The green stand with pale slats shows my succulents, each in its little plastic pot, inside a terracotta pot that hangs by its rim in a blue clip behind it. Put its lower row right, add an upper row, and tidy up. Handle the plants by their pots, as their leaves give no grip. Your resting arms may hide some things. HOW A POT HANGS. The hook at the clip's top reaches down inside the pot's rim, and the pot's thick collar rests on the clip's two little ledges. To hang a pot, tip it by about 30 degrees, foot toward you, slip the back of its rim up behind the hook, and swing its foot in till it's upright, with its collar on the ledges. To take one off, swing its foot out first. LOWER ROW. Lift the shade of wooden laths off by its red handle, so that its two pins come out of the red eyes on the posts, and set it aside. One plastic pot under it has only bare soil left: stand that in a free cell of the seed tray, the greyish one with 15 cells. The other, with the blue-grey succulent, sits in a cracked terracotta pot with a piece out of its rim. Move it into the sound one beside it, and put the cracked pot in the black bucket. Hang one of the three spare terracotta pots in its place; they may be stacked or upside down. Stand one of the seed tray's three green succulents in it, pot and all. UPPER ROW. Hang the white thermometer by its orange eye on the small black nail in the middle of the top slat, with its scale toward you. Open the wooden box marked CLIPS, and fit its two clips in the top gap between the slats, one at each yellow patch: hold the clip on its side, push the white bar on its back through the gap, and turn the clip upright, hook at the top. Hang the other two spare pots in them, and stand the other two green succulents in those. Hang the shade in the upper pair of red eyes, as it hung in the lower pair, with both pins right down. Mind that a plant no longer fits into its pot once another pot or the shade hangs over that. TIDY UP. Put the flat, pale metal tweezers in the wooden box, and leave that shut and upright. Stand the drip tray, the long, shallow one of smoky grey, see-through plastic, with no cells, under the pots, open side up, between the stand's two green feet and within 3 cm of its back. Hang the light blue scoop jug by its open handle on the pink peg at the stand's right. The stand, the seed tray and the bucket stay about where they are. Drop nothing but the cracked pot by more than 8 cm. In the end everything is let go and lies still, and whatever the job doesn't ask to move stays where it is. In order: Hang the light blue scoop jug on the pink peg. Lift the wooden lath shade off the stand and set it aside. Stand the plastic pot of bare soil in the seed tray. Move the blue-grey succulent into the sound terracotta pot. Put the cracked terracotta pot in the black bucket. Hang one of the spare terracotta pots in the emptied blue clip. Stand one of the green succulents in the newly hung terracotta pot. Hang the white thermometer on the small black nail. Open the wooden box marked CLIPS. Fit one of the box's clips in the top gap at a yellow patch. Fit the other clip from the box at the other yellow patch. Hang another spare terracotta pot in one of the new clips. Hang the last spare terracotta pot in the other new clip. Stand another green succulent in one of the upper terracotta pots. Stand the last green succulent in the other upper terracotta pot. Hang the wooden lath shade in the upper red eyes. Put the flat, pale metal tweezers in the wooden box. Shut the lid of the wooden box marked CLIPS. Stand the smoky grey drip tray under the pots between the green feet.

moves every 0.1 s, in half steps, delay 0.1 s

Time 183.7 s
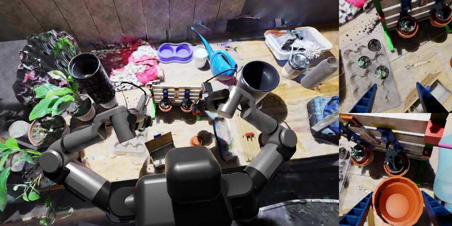C567 R538734361466588533593526527078e612694305 L471720340514588545595501468060e404672284

R423528559500548458490
R453516532502528474490e389466540
R479500508501506492490e465474511
R503490506
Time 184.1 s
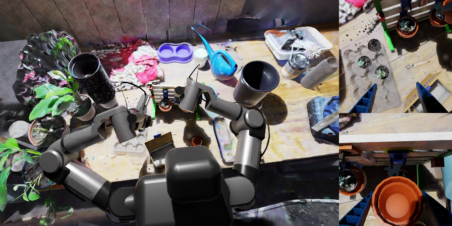C567 R525740371501593537600500497078e581689321 L471720340514588545595501468060e404672284

R504494504
R502494502
R502496502
hold
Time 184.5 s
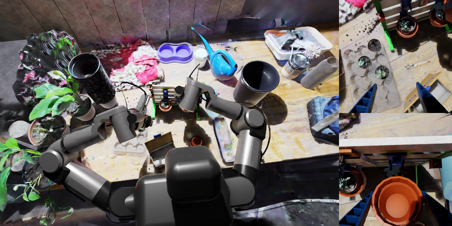C567 R525739371501593537600500496078e581688321 L471720340514588545595501468060e404672284

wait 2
R499496512
R500494524502498498490
R499492528
R498494526e490472501
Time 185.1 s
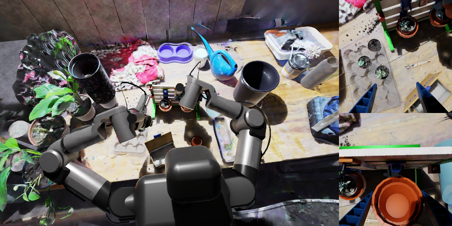C567 R526738374502593538600500497078e580687321 L471720340514588545595501468060e404672284

R500492518e496468500
R505488514504500498490
R503488510506500497490
R503490508508500497490
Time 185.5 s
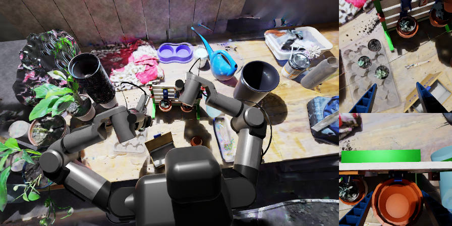C567 R525736377501592538600500497078e579683321 L471720340514588545595501468060e404672284

R502492504514500499490
R502494500518500498490e522484494
R502500498522500498490e524484494
R504500500524500498490
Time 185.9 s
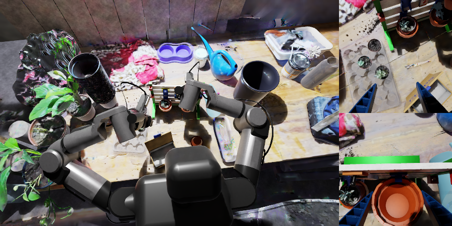C567 R525734378502588548600499497078e582681321 L471720340514588545595501468060e404672284

R502506498526498498490
R502510498528498497490
R502512498528500497490
R504512498528500497490
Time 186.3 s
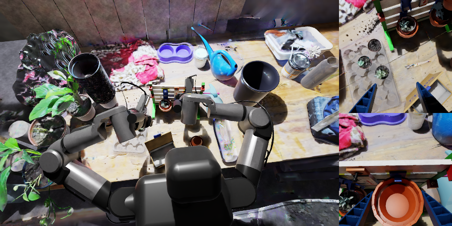C567 R525734378503578562600499497078e585681320 L471720340514588545595501468060e404672284

R504512498528500497490
R504514498526500498490
R504514496520500498490e498502500
R502516496514500497490e496498500
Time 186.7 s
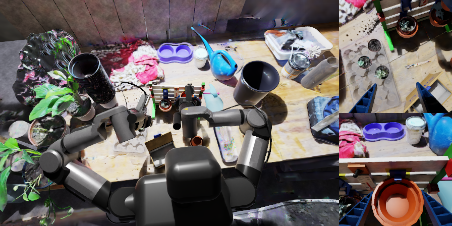C567 R525736378503563578600500496078e586685320 L471720340514588545595501468060e404672284

R500506500508498497490
hold
hold
hold
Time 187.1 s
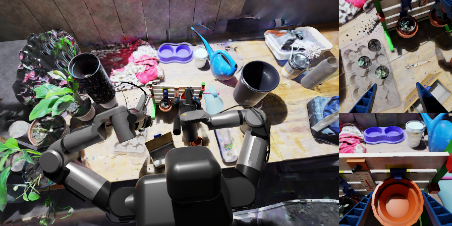C567 R525737378503559581600499497078e586685320 L471720340514588545595501468060e404672284

hold
R502502500502500500515
R502502500502500500515
R502502500500500500513
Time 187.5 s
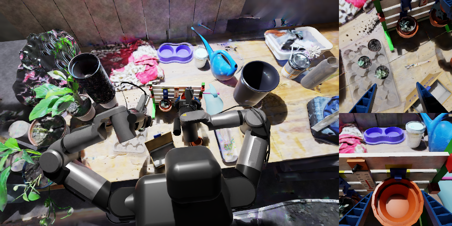C567 R525737378503558581600499497084e586685320 L471720340514588545595501468060e404672284

hold
hold
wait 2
R498482474
R495464450
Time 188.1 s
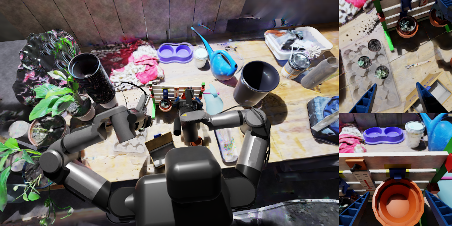C567 R526737377504558581600499496091e586685320 L471720340514588545595501468060e404672284

R494458438498498500500
R498462436496498500500
R512506429478496500500e513456491
R521546424462494499500e531460485
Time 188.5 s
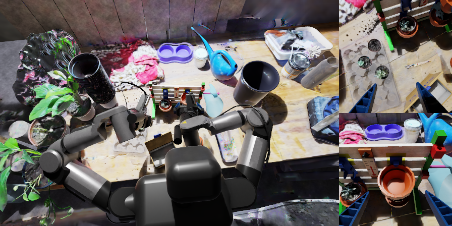C567 R526733364503563578600498498091e586681319 L471720340514588545595501468060e404672284

R534560427458494498500
R531564425458492498500
R533570423456494500495
R533572423454494500495
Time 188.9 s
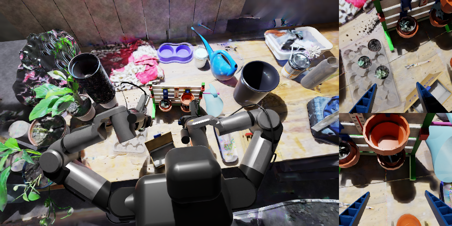C567 R530743350501581558600497503091e593677317 L471720340514588545595501468060e404672284

R533572423454494498494
R533570423454496498500
R533570423454496498500
R535572423454496498500
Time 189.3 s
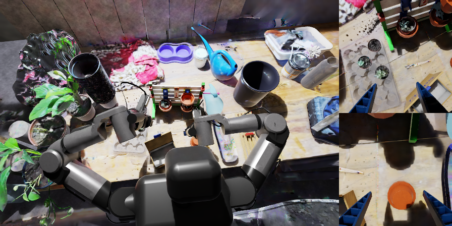C567 R536758333499596528600499509085e601681313 L471720340514588545595501468060e404672284

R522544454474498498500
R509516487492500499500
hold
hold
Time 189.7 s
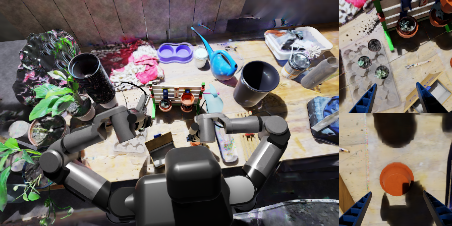C567 R541767323499600508599500512084e604685311 L471720340514588545595501468060e404672284

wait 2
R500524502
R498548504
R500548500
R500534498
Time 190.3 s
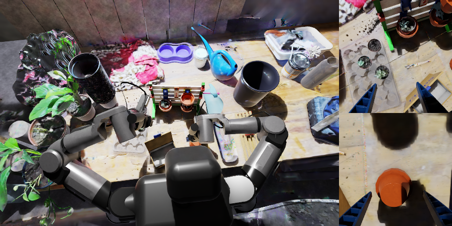C567 R541772324499600509599500512084e603688312 L471720340514588545595501468060e404672284

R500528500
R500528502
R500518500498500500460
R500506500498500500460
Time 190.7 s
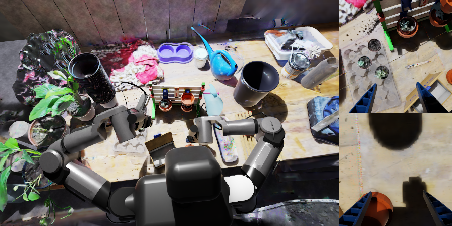C567 R541778325499600508599500512078e603691312 L471720340514588545595501468060e404672284

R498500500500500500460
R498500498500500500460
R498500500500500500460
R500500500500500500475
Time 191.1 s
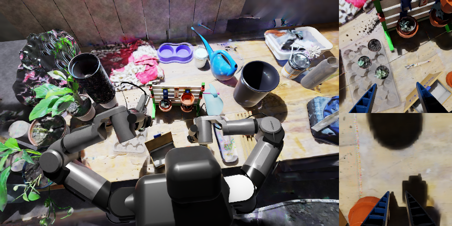C567 R541778325499600508599500511016e603691312 L471720340514588545595501468060e404672284

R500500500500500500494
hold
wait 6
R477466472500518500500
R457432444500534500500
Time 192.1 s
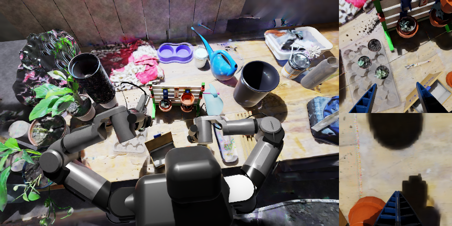C567 R540777323500600507600500508000e601691313 L471720340514588545595501468060e404672284

R433436424502540502540
R428460416504548502540
R453484444500524500540
R482494482500500500540
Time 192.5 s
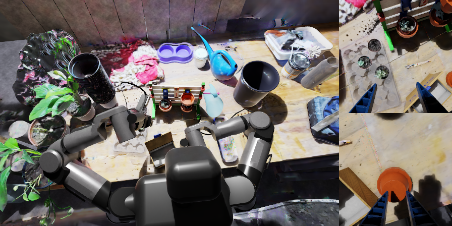C567 R529768309502600508597500477036e591690318 L471720340514588545595501468060e404672284

R500498502502500500540
R500498502500500500525
R500498502500500500509
hold
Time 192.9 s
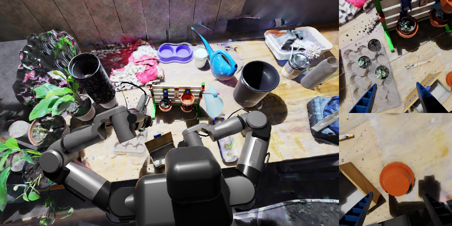C567 R528767308502600507597500477081e589690319 L471720340514588545595501468060e404672284

hold
hold
R500522504
R503544508
R504546500
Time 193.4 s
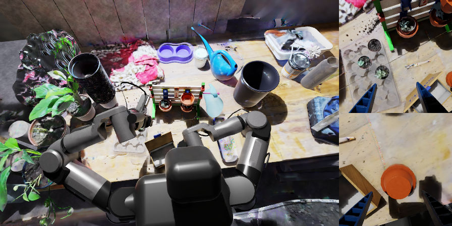C567 R528768309502600509597501476081e589691319 L471720340514588545595501468060e404672284

R504536496
R502530498
R502530498
R500518496500500500460
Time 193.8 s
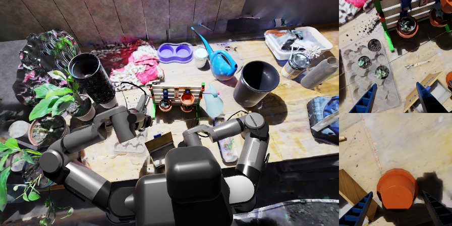C567 R529776310502600508597500476081e589695318 L471720340514588545595501468060e404672284

R500508496500500500460
R500504496500500500460
R500504496498500500460
R500502496498500500460
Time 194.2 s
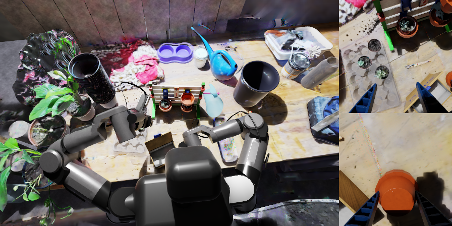C567 R528778310502600509597500476059e589696318 L471720340514588545595501468060e404672284

R500502496498500500460
R500502496
R500502496
R500502496
R500502496
R500502496
R500502496
R500502496
R500502496
R500502496
R500502496
R500502496
R500502496
R500502496
R500468496 L536496501492480483508
R500432496 L570490500485460465508
R495410516496490520490 L588486498482456459512
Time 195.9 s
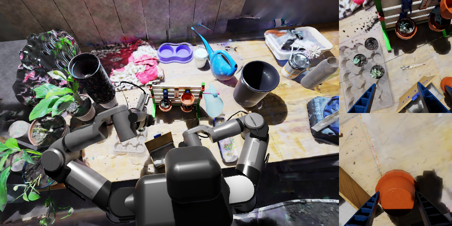C567 R529776308502600506597499476059e589695318 L473720340516588544597495475063e405673285

R492408525489482539490 L588486500482456459508
R497416532483480554490 L588488500482456459512
R497424530478476562490 L586488498480456460508
R501432534476480562490 L586488500482456459512
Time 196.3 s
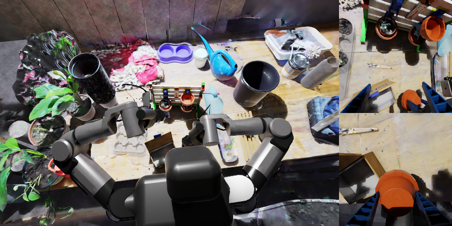C567 R526757311473596493596527492059e608686309 L493717339530587539591462516080e412674294

R502456526486490539490 L552492501490474477508
R503454528484488542490 L552492497490476479500e526516524
R496438524479478558490 L572488499485460467508e535520529
R497430538478482566490 L590490496482456459508
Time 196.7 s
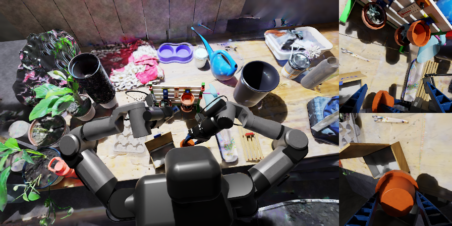C567 R525745314444578474581559500058e618687299 L506715340538583540573446543091e417676298

R498432540482488570490 L552494497490476477505
R493430539487494574490e489586493 L518498496497496494500
R496442543496512571490e505584469
R492448545502526570490
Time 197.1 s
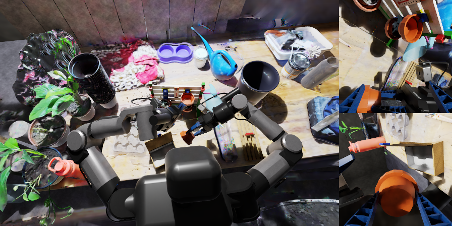C567 R525732321419544461548588500058e619698297 L515714340543580541557440556097e421678302

R498466544509544557490
R498478540512554549490
R503490530515560537490
R501496528515566531490e506582369
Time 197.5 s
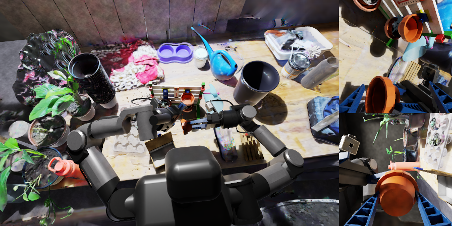C567 R523723332400503495503600503058e624713280 L515714340543580541557440556097e421678302

R502500524513568529490e477604359
R505498528515568531490
R503498528517568531490
R503496528517568531490
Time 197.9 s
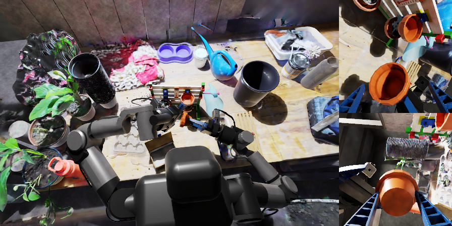C567 R522723339411481541488597519058e619730255 L515714340543580541557440556097e421678302

R501496514508540519490
R500498502499512508490e459524470
Re489506493
R502496500
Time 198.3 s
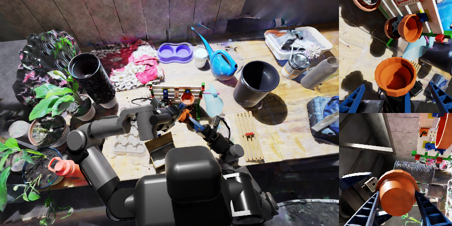C567 R522723341425470559484595527058e604743240 L515714340543580541557440556097e421678302

hold
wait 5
L511518509
L522536518498504498500
L519538514
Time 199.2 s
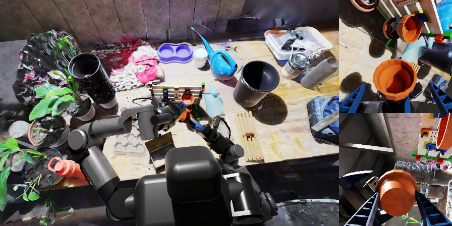C567 R523722341425470559483595528058e604743240 L516714341543580542557440556097e422679302

L511530511
L511524509
L511524509
L505516506500500500460
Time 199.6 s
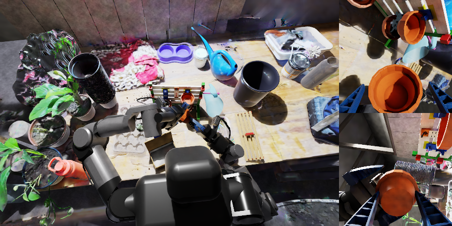C567 R523722341425470559483595528058e604743240 L519721343545580540558440556097e424683304

L500508500500500500460
L500502498500500500460
L500500500500500500460
L500500500500500500460
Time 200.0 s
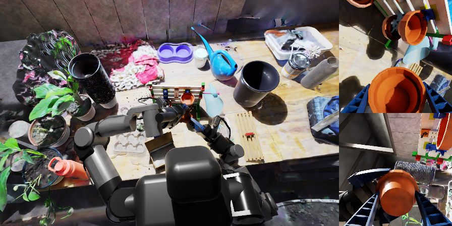C567 R523722341425470559483595528058e604743240 L520722344545580540557440556078e425684304

L500500498500500500460
hold
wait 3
R500500500500500500525
R500500500500500500525
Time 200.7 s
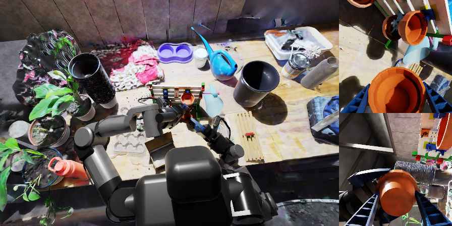C567 R523722341425470559483595528059e604743240 L520722344545580540557440556078e425684304

R500500500500500500521
R500500502500500500505
hold
hold
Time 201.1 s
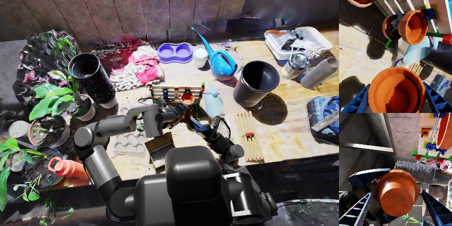C567 R523722341425470559483595528081e604743239 L520722344545580540558440556078e425684304

hold
R522510482
R545518464
R560526458 L475518530510516523490
R561528460 L449534559520532546490
R538518478e486492461 L436542570523534556490
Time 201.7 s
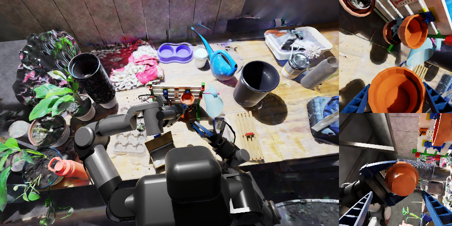C567 R531725334425469558483594528081e604740232 L516725348539583541569445547078e426683305

R516510495e486502483 L438540568525534556490
L438540568525536556490
L438540570525536556490
L436540570523534556490
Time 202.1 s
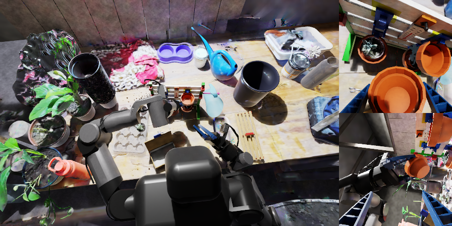C567 R534727332425469559483595527081e602740228 L503733362516586549595472516078e430680307

L438540568523536556490
L463524539515520531490e506512503
L489510511505504508490e500510502
hold
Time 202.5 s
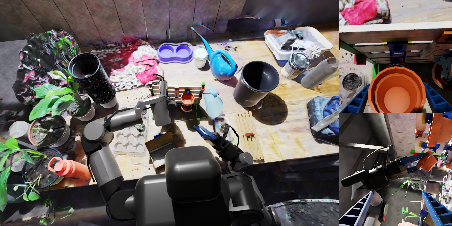C567 R534727332425469559483595527081e602740228 L494739373502581558600500496078e432681308

hold
hold
L503498510
L506496522
L506494526
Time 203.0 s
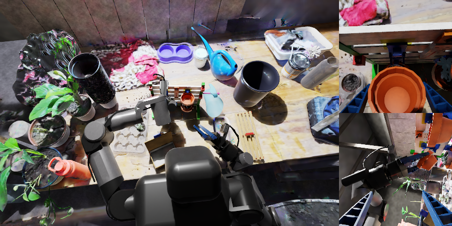C567 R534727332425470559483595528081e602740228 L494739373502581558600500496078e432681308

L506492524502500502490
L504490518
L501486512
L499486508506500499490
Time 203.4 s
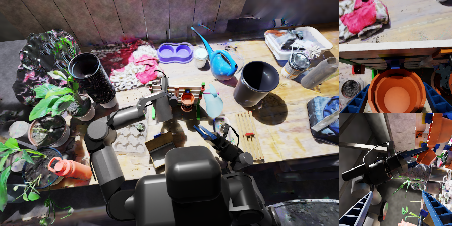C567 R534727332425470559483595528081e602740227 L495738378502581559600501496078e435681309

L501486506510500499490
L498490504514500501490
L498494500518500500490
L498500498522500500490
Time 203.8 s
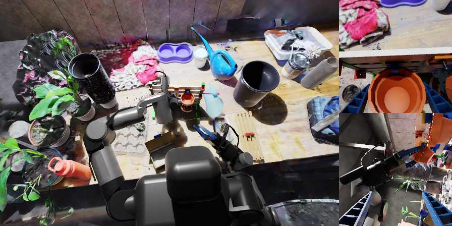C567 R534727332425470559483595528081e602740227 L496735379502576565600501496078e434681308

L498504498524500500490
L496508498524500500490
L496510498526500500490
L496512498526500500490
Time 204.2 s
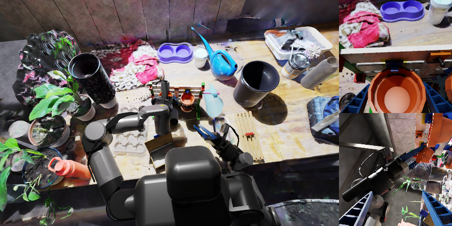C567 R534727332425470559483595528081e602740227 L496735379503563578600500496078e431684307

L496512498526500500490
L496512498526500500490
L498512496526500502490
L498512496520500500490
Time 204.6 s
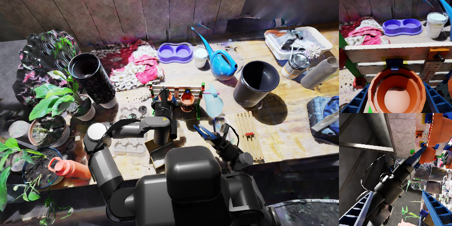C567 R534727332425470559483595528081e602740227 L495736379503546589600500497078e430690307

L500514496514502501490e498536496
L498510498508500501490e498524496
L498508498
hold
